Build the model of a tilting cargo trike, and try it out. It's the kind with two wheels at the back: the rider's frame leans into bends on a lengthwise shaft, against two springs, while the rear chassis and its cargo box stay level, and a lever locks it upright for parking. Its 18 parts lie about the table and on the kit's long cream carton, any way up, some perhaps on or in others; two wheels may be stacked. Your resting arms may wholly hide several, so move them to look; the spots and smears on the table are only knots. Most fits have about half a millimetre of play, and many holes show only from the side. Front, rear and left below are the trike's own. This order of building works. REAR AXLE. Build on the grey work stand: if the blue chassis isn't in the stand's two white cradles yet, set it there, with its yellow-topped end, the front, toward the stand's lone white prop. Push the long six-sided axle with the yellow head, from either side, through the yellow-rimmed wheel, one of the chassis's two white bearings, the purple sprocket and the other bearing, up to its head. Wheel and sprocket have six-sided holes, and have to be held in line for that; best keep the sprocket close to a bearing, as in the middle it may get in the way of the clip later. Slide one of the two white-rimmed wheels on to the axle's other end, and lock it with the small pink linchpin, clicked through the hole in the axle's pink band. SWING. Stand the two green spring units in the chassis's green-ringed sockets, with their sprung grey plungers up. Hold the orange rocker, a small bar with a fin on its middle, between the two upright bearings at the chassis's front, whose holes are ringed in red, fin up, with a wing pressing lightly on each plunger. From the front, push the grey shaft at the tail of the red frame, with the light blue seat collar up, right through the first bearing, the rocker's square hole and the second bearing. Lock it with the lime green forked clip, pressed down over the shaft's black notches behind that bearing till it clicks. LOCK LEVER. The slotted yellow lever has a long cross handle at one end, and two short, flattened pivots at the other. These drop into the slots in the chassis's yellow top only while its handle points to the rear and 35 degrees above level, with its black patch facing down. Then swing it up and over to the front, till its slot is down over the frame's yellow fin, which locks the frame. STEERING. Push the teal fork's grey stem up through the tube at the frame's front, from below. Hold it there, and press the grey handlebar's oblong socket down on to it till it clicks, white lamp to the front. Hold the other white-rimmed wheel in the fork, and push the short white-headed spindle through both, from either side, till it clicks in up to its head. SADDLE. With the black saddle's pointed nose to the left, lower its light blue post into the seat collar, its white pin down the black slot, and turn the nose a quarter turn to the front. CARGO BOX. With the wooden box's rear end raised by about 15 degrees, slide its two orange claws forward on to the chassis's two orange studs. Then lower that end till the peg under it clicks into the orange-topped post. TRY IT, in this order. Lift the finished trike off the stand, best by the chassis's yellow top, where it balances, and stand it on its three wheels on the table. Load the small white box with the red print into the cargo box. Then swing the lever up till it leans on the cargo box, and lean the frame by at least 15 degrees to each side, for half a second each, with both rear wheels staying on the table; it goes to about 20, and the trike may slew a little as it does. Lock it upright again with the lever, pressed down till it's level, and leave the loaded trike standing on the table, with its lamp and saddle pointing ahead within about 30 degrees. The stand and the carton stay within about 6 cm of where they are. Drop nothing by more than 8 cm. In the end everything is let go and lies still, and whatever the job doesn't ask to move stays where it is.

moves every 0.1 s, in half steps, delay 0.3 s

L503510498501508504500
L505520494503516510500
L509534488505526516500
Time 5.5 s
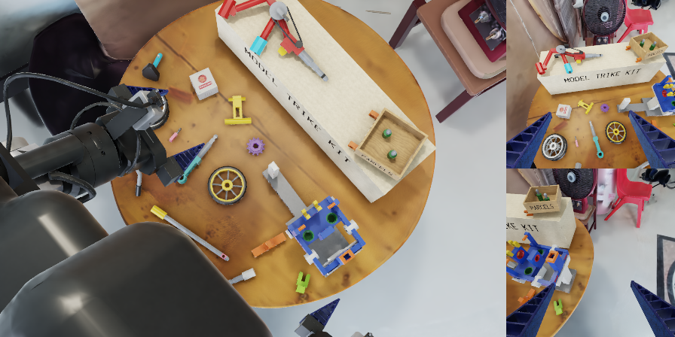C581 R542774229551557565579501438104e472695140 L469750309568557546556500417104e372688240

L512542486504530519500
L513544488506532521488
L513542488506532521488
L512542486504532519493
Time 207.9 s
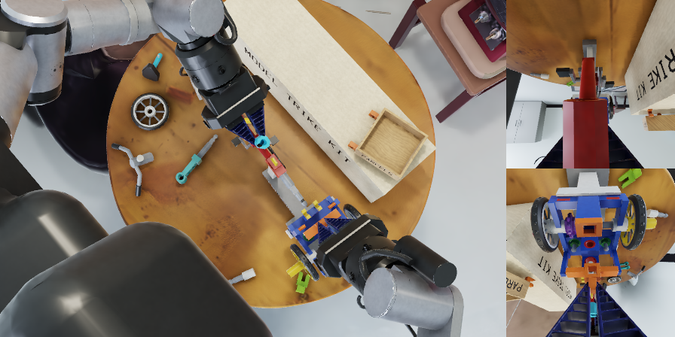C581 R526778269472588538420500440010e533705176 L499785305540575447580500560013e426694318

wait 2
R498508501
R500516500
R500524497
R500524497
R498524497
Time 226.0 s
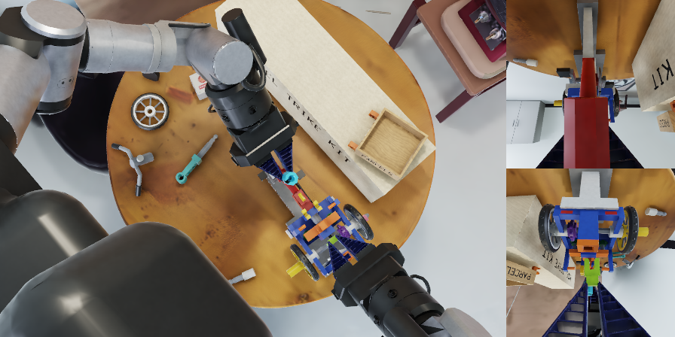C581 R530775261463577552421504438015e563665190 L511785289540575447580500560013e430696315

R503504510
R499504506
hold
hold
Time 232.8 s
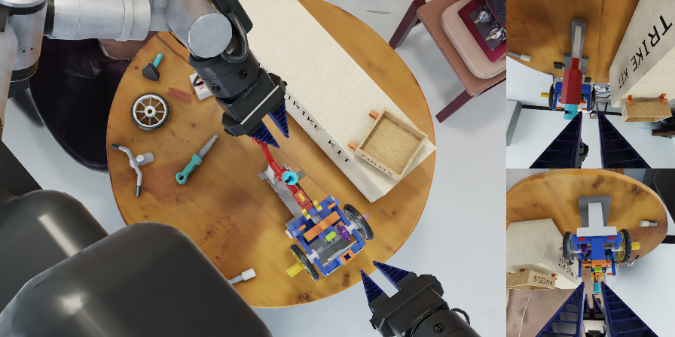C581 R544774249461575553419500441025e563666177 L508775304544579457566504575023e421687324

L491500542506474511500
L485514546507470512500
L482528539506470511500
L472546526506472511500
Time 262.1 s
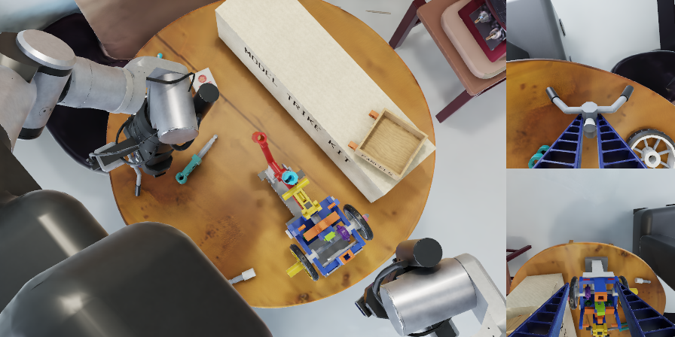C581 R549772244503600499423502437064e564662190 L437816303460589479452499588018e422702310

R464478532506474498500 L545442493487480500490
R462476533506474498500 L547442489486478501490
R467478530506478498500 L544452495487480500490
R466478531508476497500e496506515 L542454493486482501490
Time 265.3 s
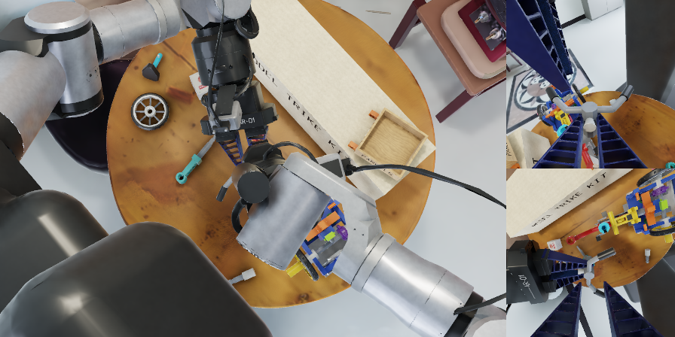C581 R499748283496596528525528408032e553661223 L496761285521540411404524488018e436696315

L509494498496496501490
L510492497496496501490
L509492498
L506496498
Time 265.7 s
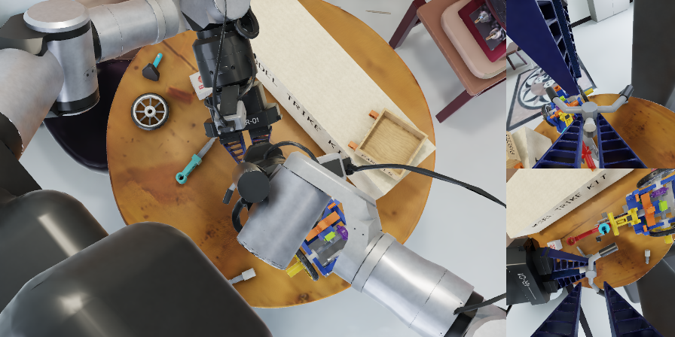C581 R499748284496596528525528408032e553661223 L498760285525538411404523483018e436695315

L504498499
L504496499
L503496500
L503496500
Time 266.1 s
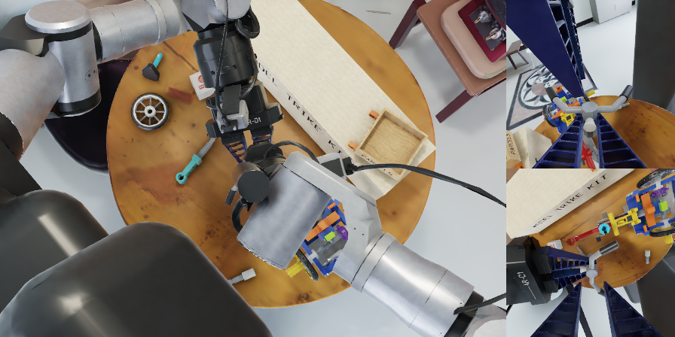C581 R499748284496596528525528408032e553661223 L499759284525537410404522482018e436696315

hold
hold
R500512503501502502500
R496522505
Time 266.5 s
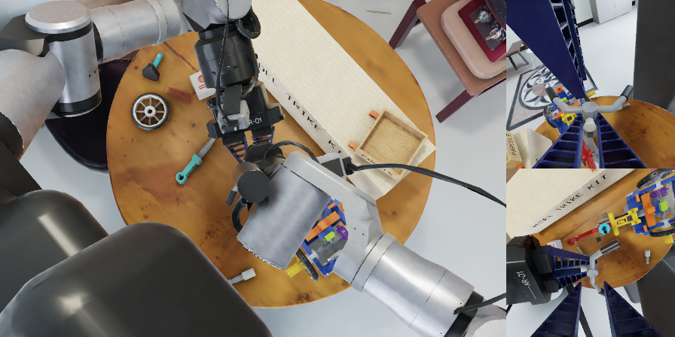C581 R499748284496596528525528408032e552661223 L499759284525537410404523482018e436696315

R497526502
R497520502
R501516502
R498514501
R498514501
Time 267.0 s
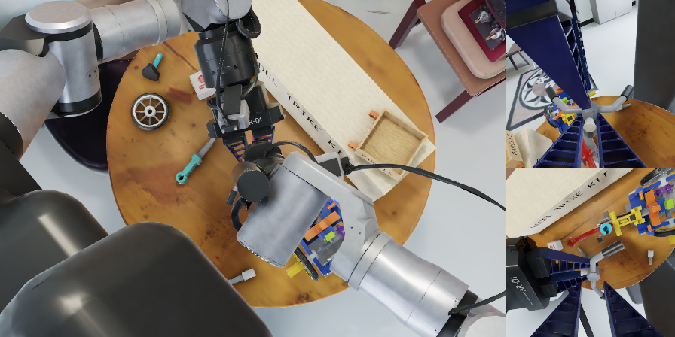C581 R499752285496596529524529408032e552663223 L499759284525537410404523482018e436696315

R498512501
R501512502
R498512501
R499508498498500501468
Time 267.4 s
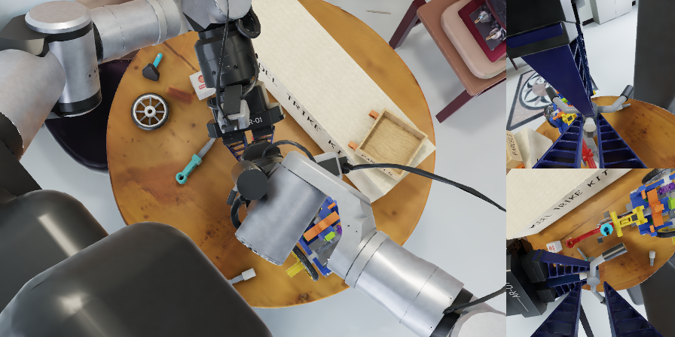C581 R498754285496596529524529408032e551665224 L499759284525537410404523482018e436696315

R499504498498500501468
R500502500501500502482
R500502500501500502483
R500502500500500500483
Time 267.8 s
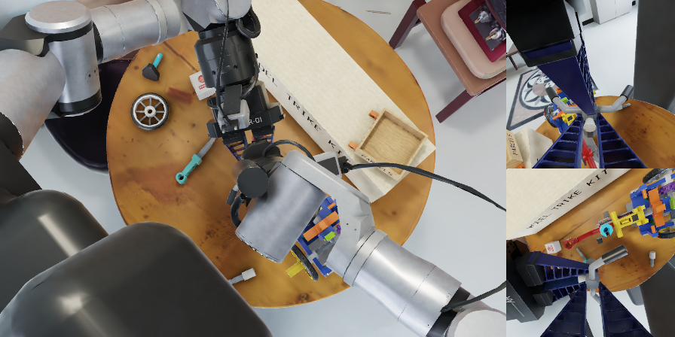C581 R498755286495596528525529407018e550665224 L499759285525537411404523482018e436696315

hold
hold
hold
hold
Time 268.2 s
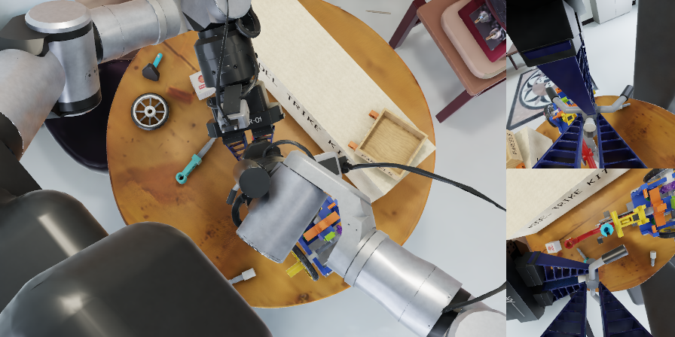C581 R498755286495596529524529407018e551665224 L499759285525537411404523482018e436695315

L502500499499498498514
L502500499499498498509
L500500500500500500507
L497504500
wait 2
L496498511
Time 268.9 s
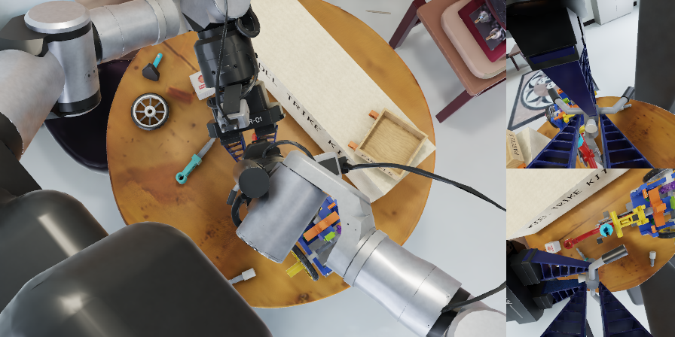C581 R498755286495596529525529407018e550665224 L499759284526536410405523482027e436695315

L494492519
L494490522
L497492520
L498494517
L498494514
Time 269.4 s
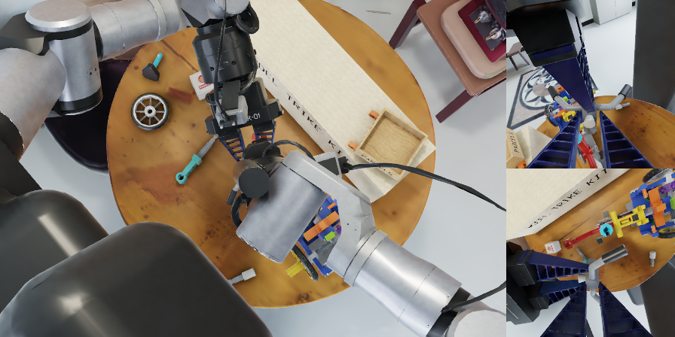C581 R498755286495596529525529407018e550665224 L498758287526536410404523482027e437695315

L497494512
L498492514
L498492514
L500496510
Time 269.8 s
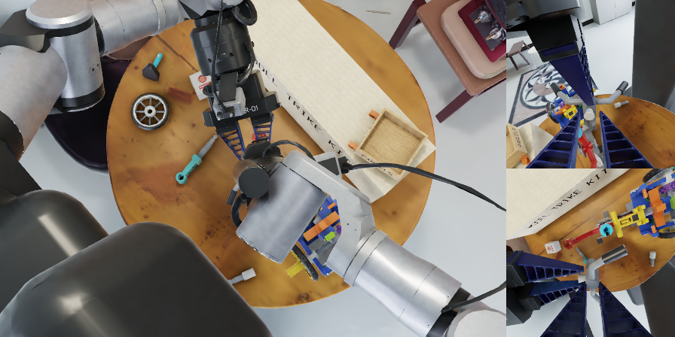C581 R498755286495596529525529407018e550665224 L497757289525536410404523482027e437694316

L500498507
hold
hold
hold
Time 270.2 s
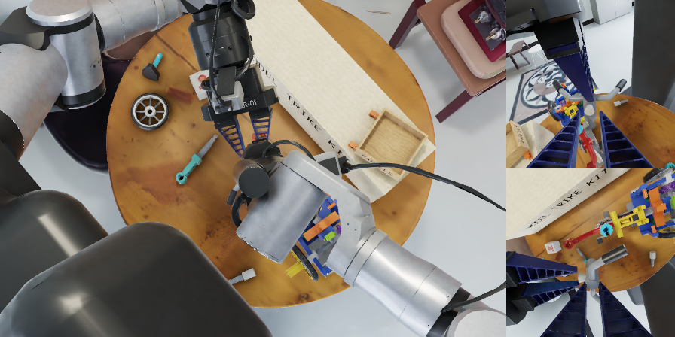C581 R498755286495596529524529407018e550665224 L497756291526536411404523482027e438693317

R502500506498506507490 L484502512507506500500
R504500512498512514490 L468508524513512500500
R512502519498520517490 L452514536518518501500
R512502519496522521490 L446518541523520500500
R509500516496514515490 L458512531517514500500
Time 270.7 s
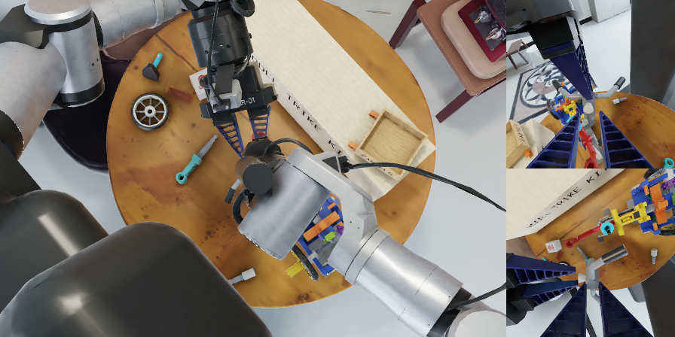C581 R498755287491596528520529406018e551666223 L494757293522540411404524487027e437692318

R512502516496516515490 L459512529516514501500
R509502518497520520490 L448518537521518502500
R511502514497516512490 L460514530517514502500
R509502516496516515490 L462520526517516502500
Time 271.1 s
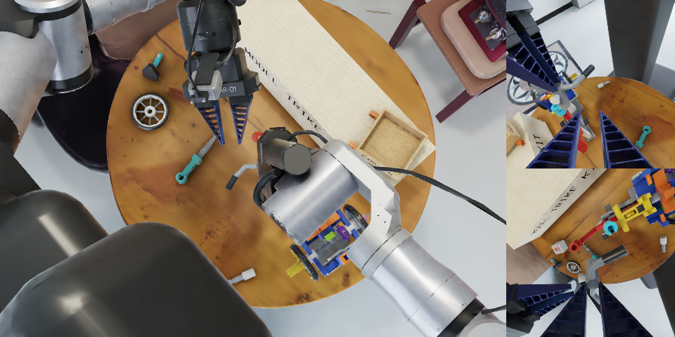C581 R499755291483595527504528404018e552668221 L485760300512552415403525502027e434689321

R507500522494520522490 L451530532523522500500
R515502526494526525490 L453542531526524501500
R513502528496526525490 L459552519527524502500e489488508
R508512524497522522490 L470562507524522502500e494498502
